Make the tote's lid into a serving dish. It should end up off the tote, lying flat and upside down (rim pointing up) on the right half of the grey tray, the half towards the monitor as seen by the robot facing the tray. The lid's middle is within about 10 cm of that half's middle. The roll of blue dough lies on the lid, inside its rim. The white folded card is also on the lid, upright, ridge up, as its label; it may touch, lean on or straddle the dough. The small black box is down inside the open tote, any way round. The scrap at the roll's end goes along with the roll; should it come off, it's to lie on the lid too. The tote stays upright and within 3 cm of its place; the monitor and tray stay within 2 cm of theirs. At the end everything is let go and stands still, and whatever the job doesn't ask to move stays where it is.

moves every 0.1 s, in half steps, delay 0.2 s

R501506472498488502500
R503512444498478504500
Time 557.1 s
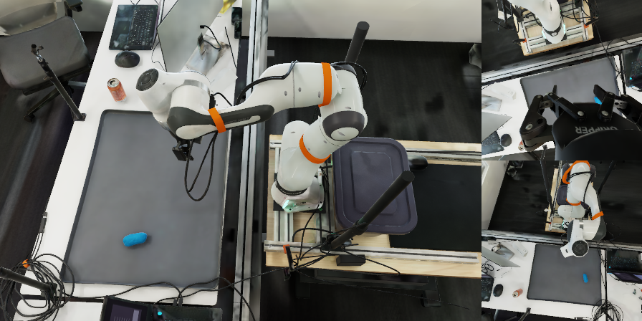C563 R460761401525597498473505404088e563696402

R505522396494458508491
R507530358491444512491
R512536328489430516486
R517538317487424517493
R523538315485420517489
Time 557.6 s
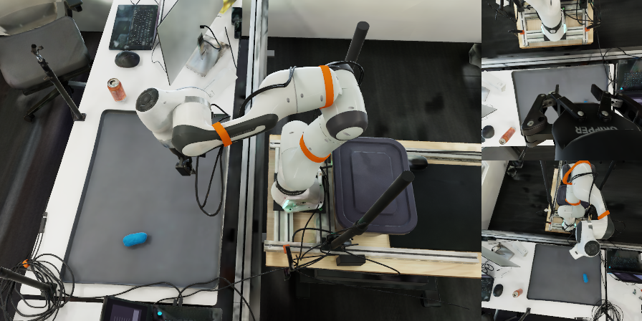C563 R460765383522598501498502400077e563696402

R527538319483420515494
R538538330483420511491
R544538338484420507495
R557538349486420503492
R565538355486420499500
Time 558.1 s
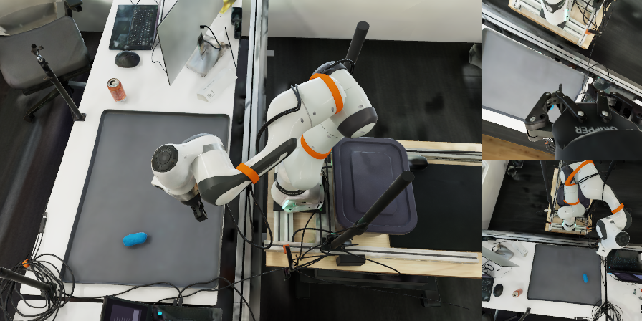C563 R467772348513599503548496412060e564696403

R580536364486420493494
R592534370486420489500
R606532381489422485500
R617530389491422484500
R633526398491422480500
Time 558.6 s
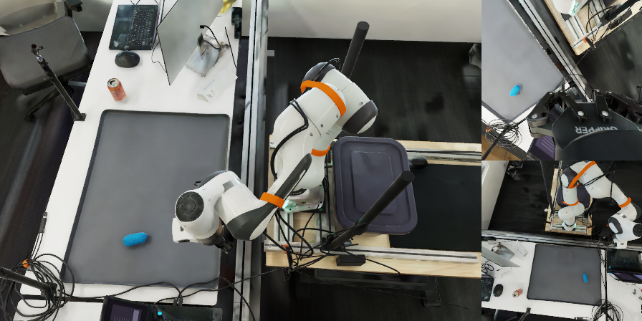C563 R484779323515599504584489447053e561696403

R645522407493422476500
R660520417495424472500
R673518430500424468500
R683514437502424464500
R687512441504422462500
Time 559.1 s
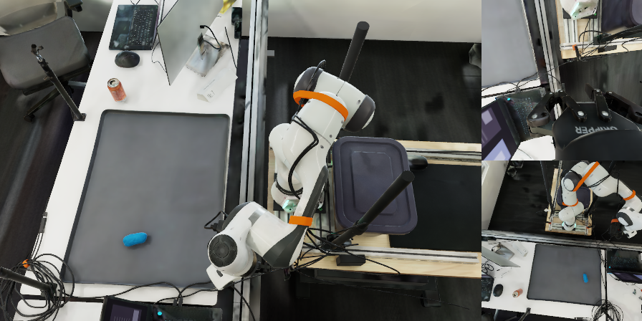C563 R513785307524596511597477492053e557695401

R685512449506424462500
R682512456508426460500
R680512470512428461500
R675510482514428459500
R670508500518430459500
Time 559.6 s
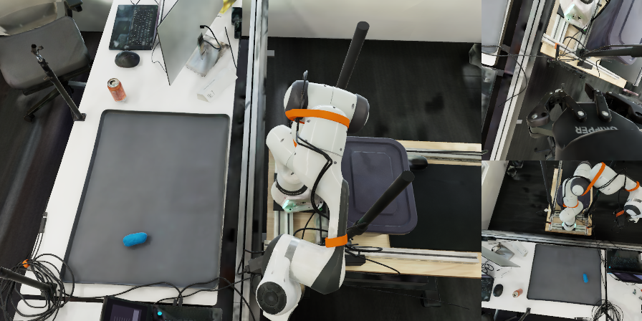C563 R548790300533590529584458535053e551695393

R666506512522430461500
R661506530526432463500
R654506541530432465500
R643508561534432468500
R637508572537434470500
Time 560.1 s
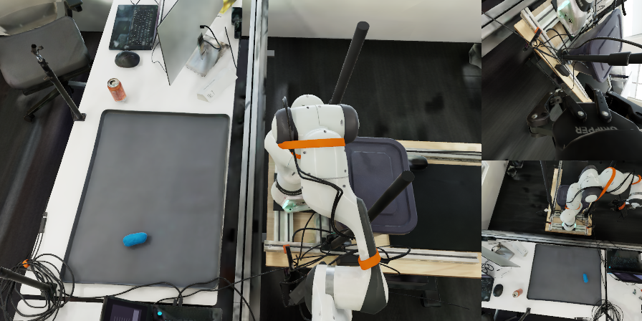C563 R581793305533577554552437558053e543698379

R630506588539436472500
R624506598541438472500
R606504595539444476500
R588502586537450480500
R559498561529464485500
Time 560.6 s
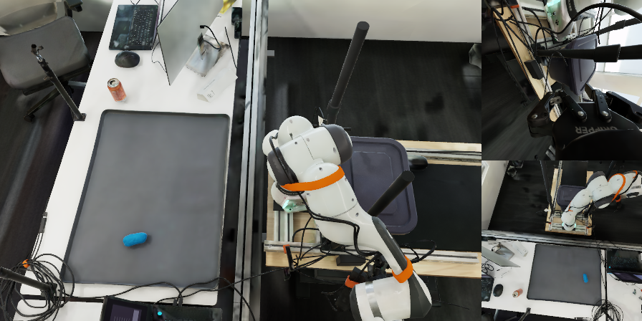C563 R608796325517557580517418555053e540706363

R536494538521474489500
R513492513512486495500
R500488498506492496500
R494486492504494498500
R492486490
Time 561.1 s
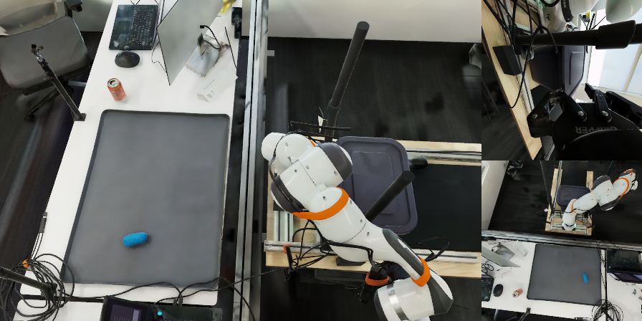C563 R617798334507546589504411546053e542712353

R492488492
R494490494
R496492496
R498496498
hold
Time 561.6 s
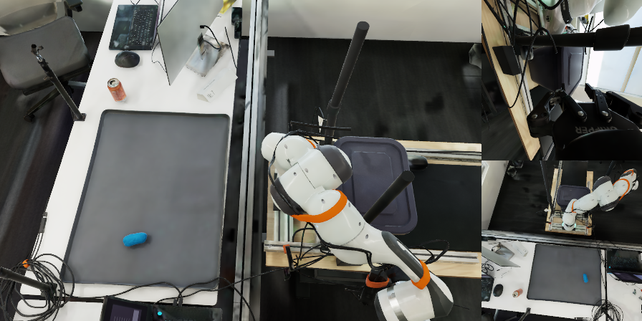C563 R616796333506545589503411545053e541713351

hold
hold
hold
hold
hold
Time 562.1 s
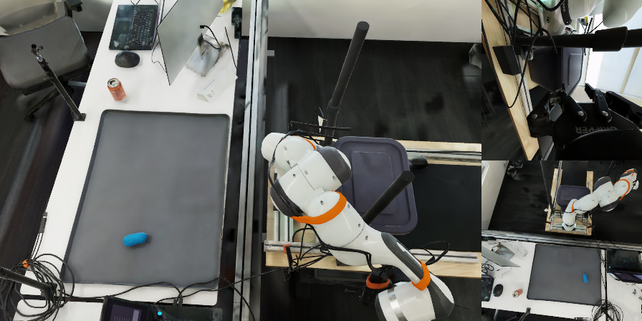C563 R616796333505544589502410544053e541716349

R500514508510502500500
R501528514520502501500
R501552526538502500500
R502572534552502498500
R504578536556502497500
R508574532556504497500
R511552521544504496500
R512530511534504498500
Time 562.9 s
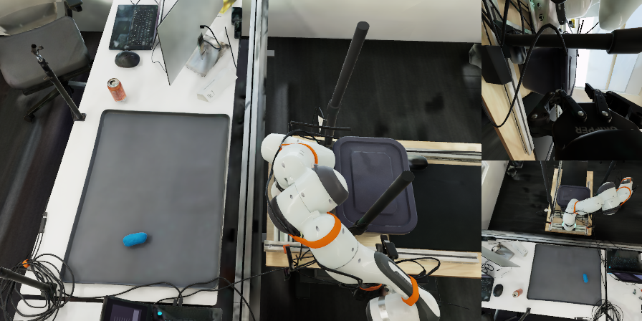C563 R615808340505521598501402521053e540726340

R510508500520504499500
R510496494510504500500
R508490494
R506488494
R506488498
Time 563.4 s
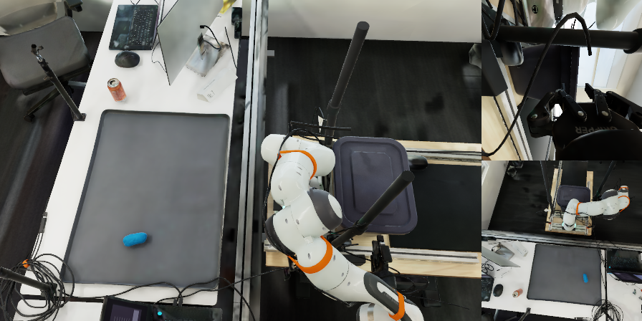C563 R616813342505507600499400508053e538738332

R506490498
R506490500
R502494500
hold
hold
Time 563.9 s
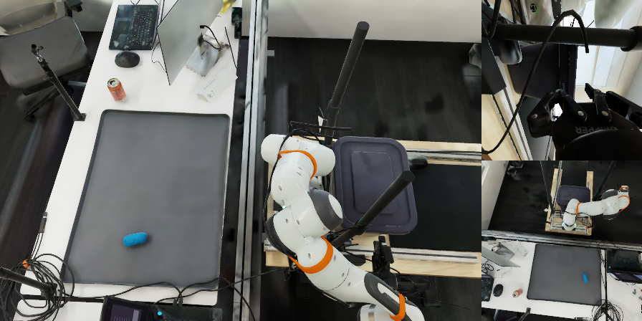C563 R617812341506506600500400506053e539738332

hold
hold
hold
R500500504
R500500504
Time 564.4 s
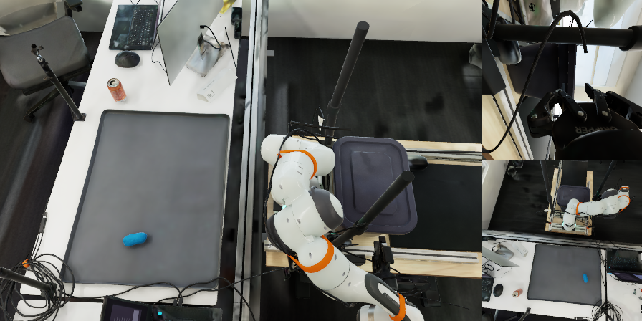C563 R616811341507507600501400507053e539737332

R500502504
R498502504
hold
hold
hold
hold
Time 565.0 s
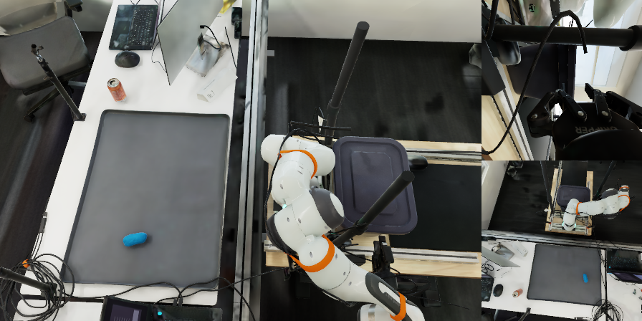C563 R616811341506507600501400507053e539737333

hold
R501502512
R503502524
R502504534
R504506540
R506506536
R506506532
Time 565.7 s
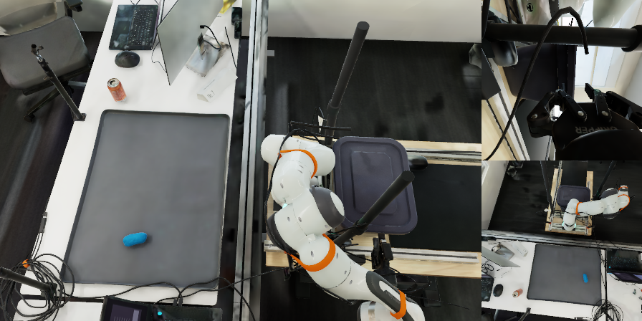C563 R616811345505505600501400505053e539735333

R505498520
R506490510
R506472504498504498500
R506460500500504498500
R504446500504502498500
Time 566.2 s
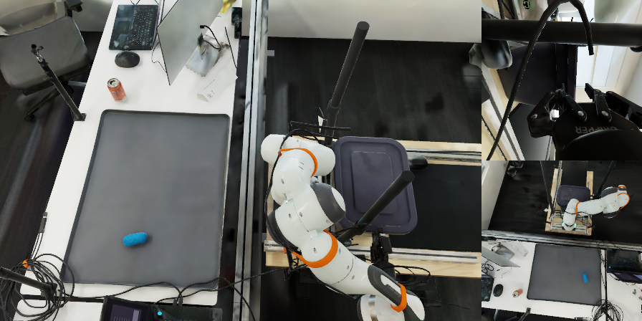C563 R616810349506505600501400505053e539732335

R502434500506500500500
R500430502508500500500
R500420504512500501500
R499442518510500502491
R500464534508498504491
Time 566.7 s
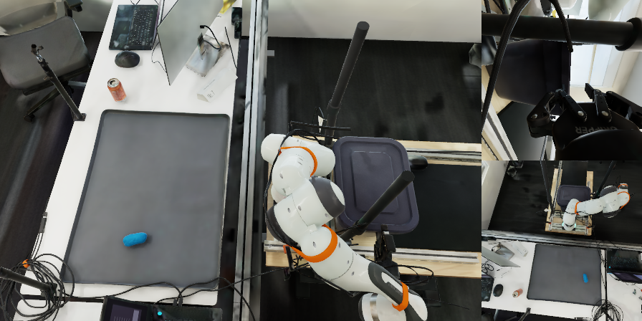C563 R617802349507503600498400503053e539729337

R500484544504498504489
R500492546
R502496532502500502460
R505498518500502502460
R506498508498504502464
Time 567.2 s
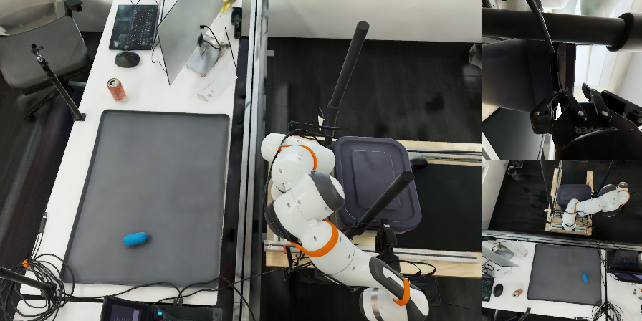C563 R617798355505499600499400499036e538726339

R506496502498504500473
R508496502498504500480
R508496502498502500480
R508498502498502500480
R506498500
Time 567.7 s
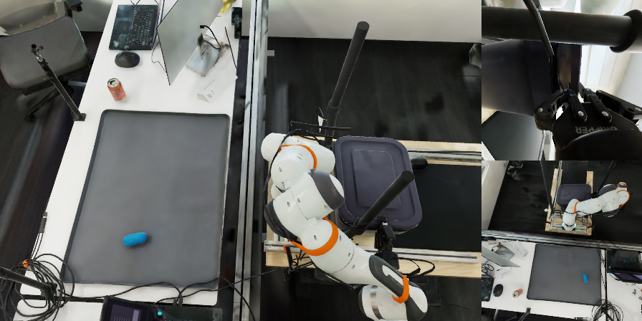C563 R617798356506499600499400499020e537726340

hold
hold
hold
R502478504
R502454510
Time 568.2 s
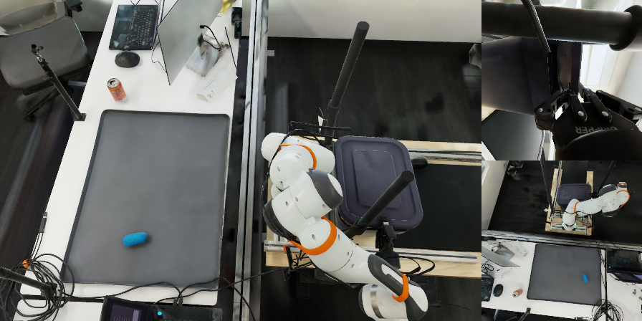C563 R617797356507500600499400500020e537725341

R501426512
R497406514
R491390512
R486380509
R484398505
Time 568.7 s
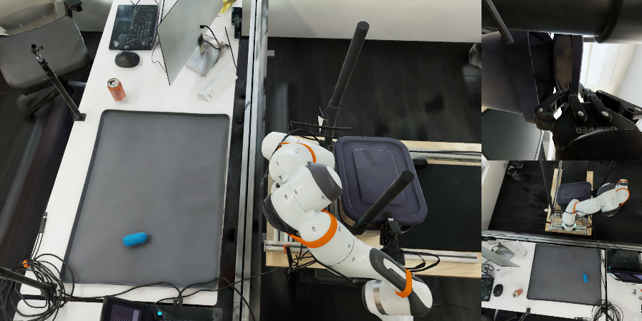C563 R620788357508501600499400501019e536720345

R484418501
R484444499
R484460497506498500490
R484468495508498498490
R484470495510496498490
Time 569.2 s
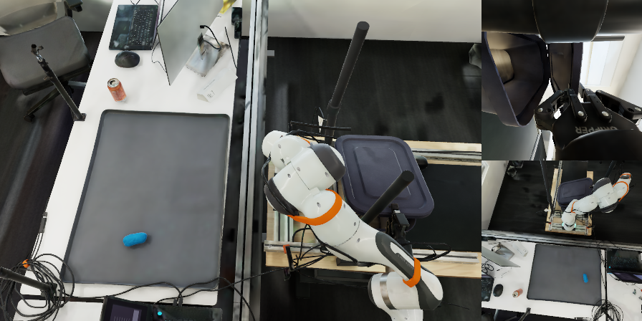C563 R619777359508504600501400504019e537713353

R484472495510496496490
R486472495510496496490
R488476493508496498490
R492484494
R496490492
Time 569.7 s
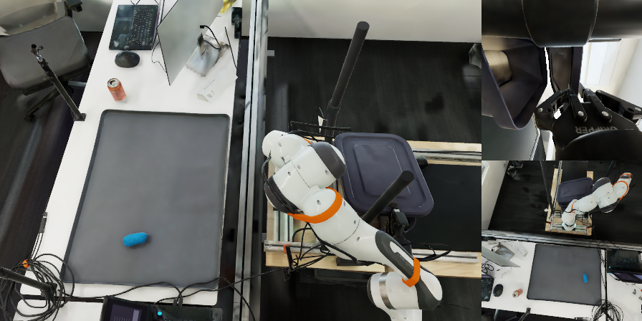C563 R618775359507501600500400501019e537712353

R500496494
R502500494
R502502496
hold
hold
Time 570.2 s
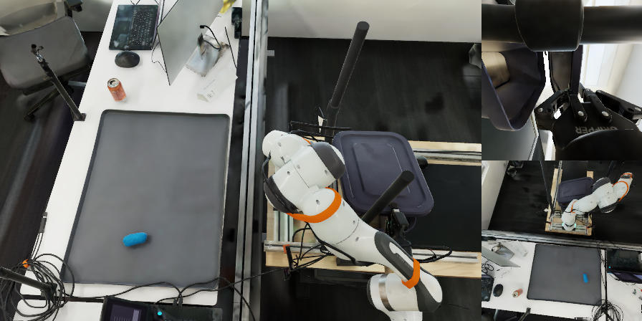C563 R617773358507500600500400500019e537712353

hold
hold
R525496485498504500490
R546492468498508500490
R581486440498518500490
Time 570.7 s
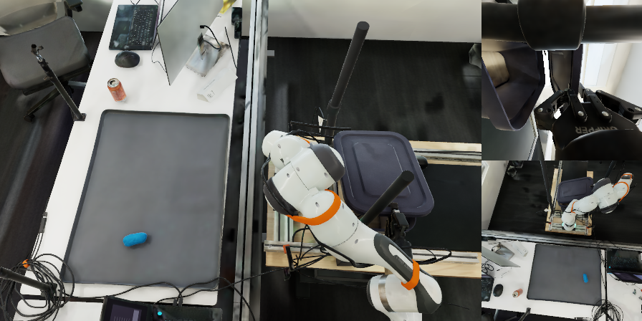C563 R618773358506499600500400499019e537714351

R610484415498524500490
R600480379492538502490
R579476350488548503490
R527470317482562507490
R485466297475570511490
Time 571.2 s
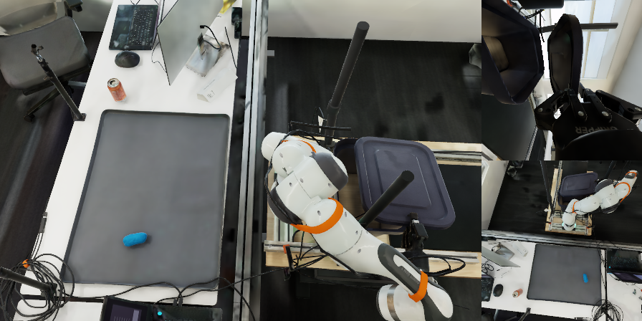C563 R633769343521501598501400501019e538717348

R448462295471576517490
R427460304467578520490
R406458329463576530490
R395458351462572536490
R372458378462570546490
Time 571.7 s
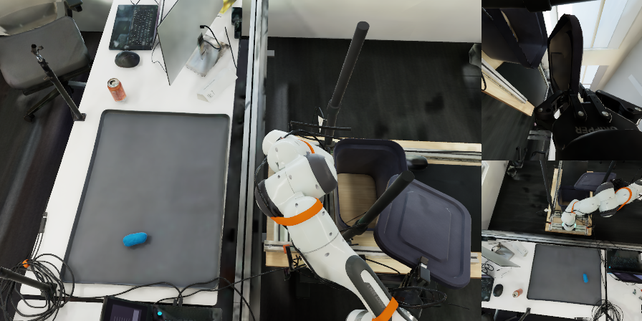C563 R623762306560515579511401510019e532714352

R355460397461570554490
R334462414461568560490
R319466421461568566490
R307474433465568570490
R298480442469566573490
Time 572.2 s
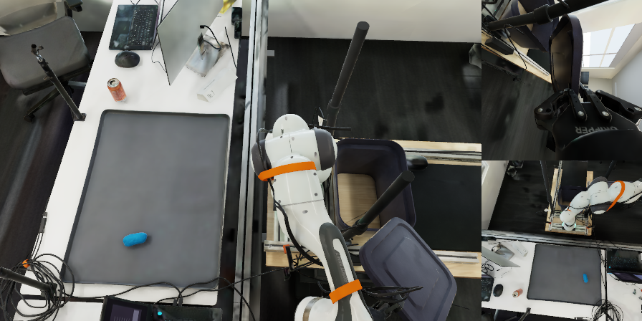C563 R595751285577544546542411516020e532703369

R294482460477562573490
R289482470483558573490
R285482484489556574490
R282480494495554574490
R277478508501552574490
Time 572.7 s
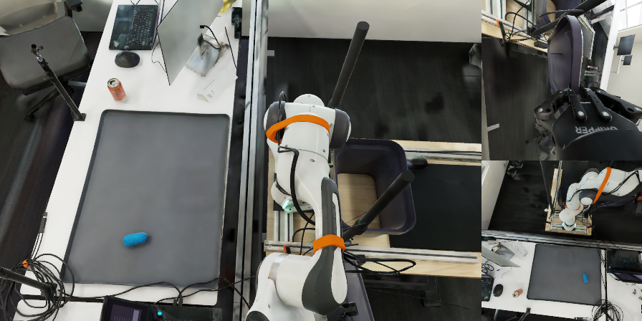C563 R558746278563577513577436501019e539697384

R275474515507550574490
R273472521509548574490
R271468523511548573490
R272468529513546571490
R274470531513544569490
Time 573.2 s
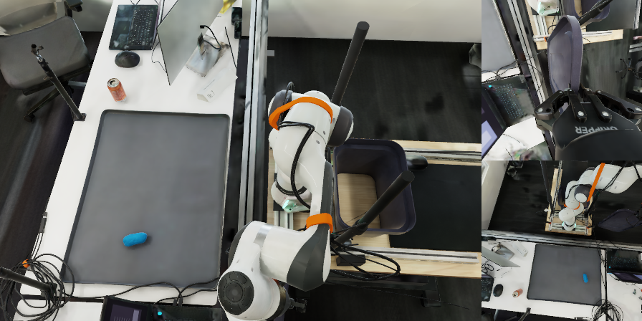C563 R514742283524597506592479468019e540696387

R284480542517542565490
R289488550519542561490
R299500565523540557490
R306506577528540553490
R317518596532538550490
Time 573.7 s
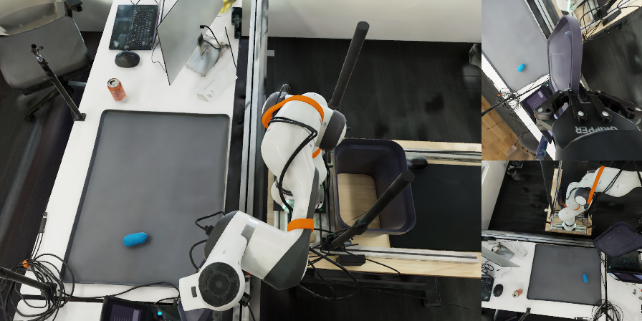C563 R480742293494598517582515444019e535697386

R327528608536538546490
R340540625540536542490
R349552639542536540490
R357560649544534536490
R361564656546534534490
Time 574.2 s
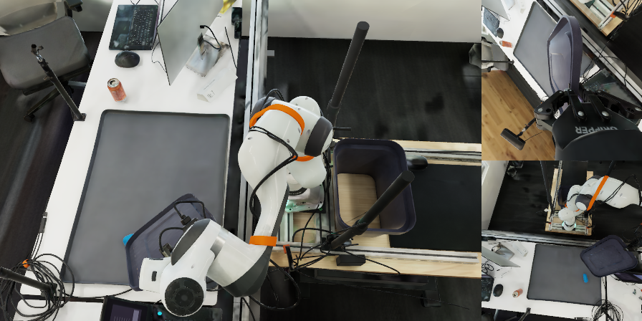C563 R449751313480588543556546431019e527699383

R362564658548534534490
R362564658549534532490
R367566656549532530490
R371568652547530530490
R383578649543528526490
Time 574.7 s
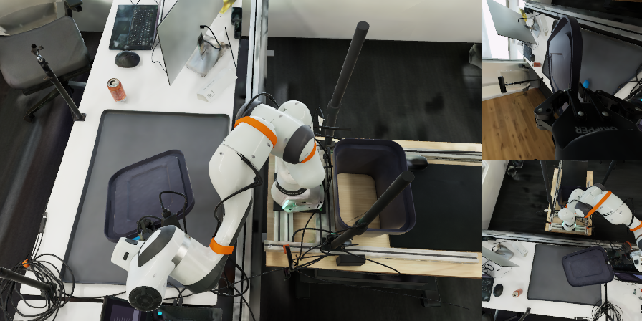C563 R426767343484568572528573437019e515704381

R395586645539524522490
R415600640533520518490
R430610635527516513490
R446626630522510511490
R456638624514504509490
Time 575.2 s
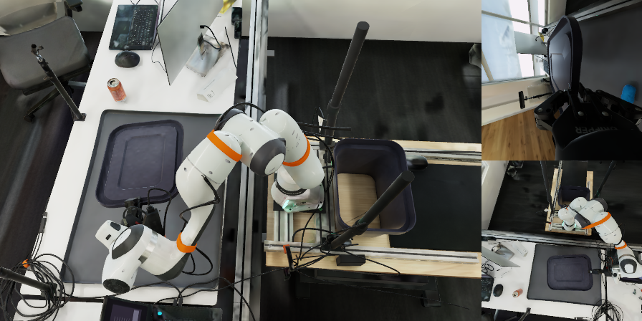C563 R410788371496548588506588452019e500713380

R462648624510502506490
R468652625508500504490
R468646617508498502490
R471642609506498502490
R472620583504494500490
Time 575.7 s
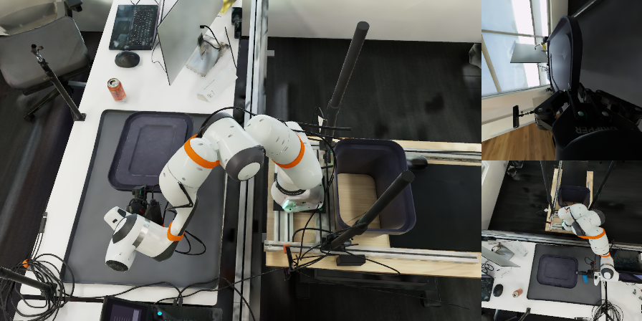C563 R406818395506541591499591459019e488722382

R471604561502492500490
R472586539500490500490
R471576525500488502490
R469574515498488502490
R467578512498488502490
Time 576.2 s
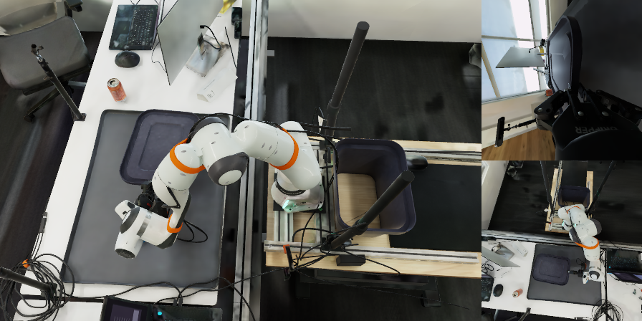C563 R407841408509538592497592462019e479733383

R468566508498488500490
R468554508498488500490
R466530504498488500490
R466510500496488500490
R466498498496488500490
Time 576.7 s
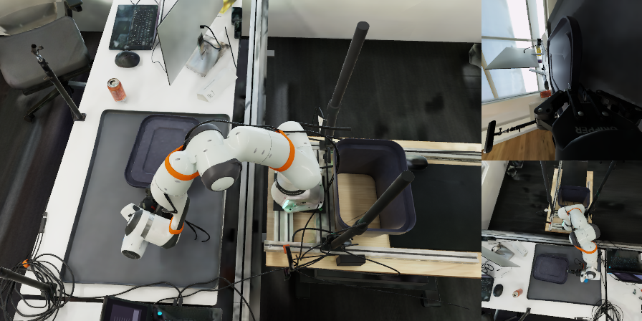C563 R407854410509538592497593463019e475740383

R468492499496488500490
R470492499496488500490
R472494501496488498490
R478494501496488498490
R486494501498492496490
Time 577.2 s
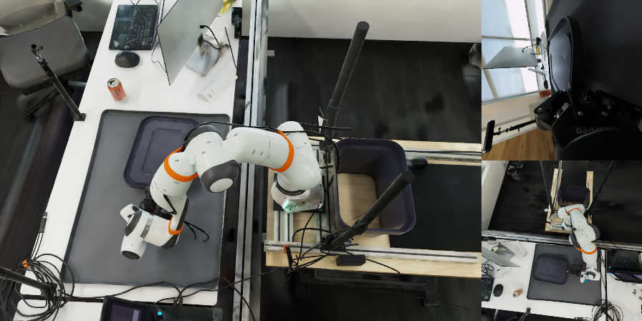C563 R404854410507538592496592462019e474741383

R494494502498494496490
R502494500
R504494498
R506494498
R506496500
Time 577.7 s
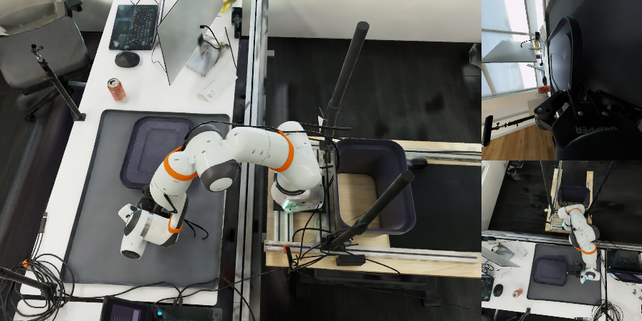C563 R402854410504539592499592461019e474741383

R506498500
R504500502
hold
hold
R500508498492500502514
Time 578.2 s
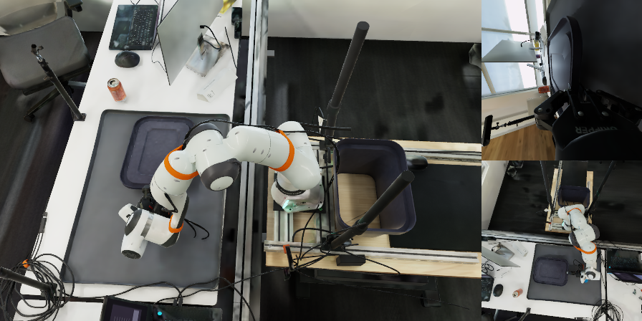C563 R403853410504539592499592461019e475740384

R500514496482502503500
R500518494474502503525
R502522492470502503518
R505518476474502501510
R508514462480504499500
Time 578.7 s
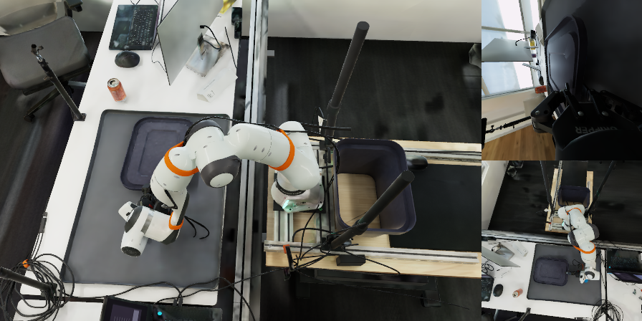C563 R402855410502547588499588453044e475738386

R508510448484504499500
R509510440486504497500
R509496446480504497500
R506482456474506499500
R504452462458506498500
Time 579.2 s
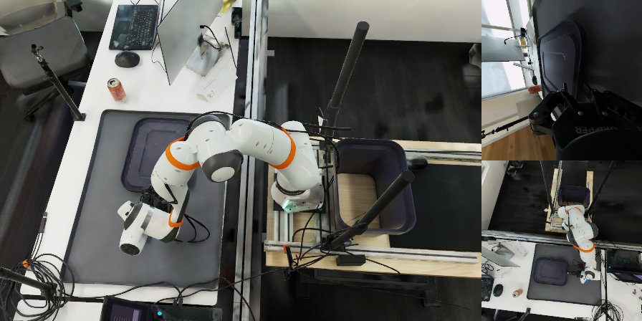C563 R402855404501554584499584446045e478733389

R506428466446504499500
R499426438432498497507
R492434408424490494507
R484458367420484492514
R477480341418478490508
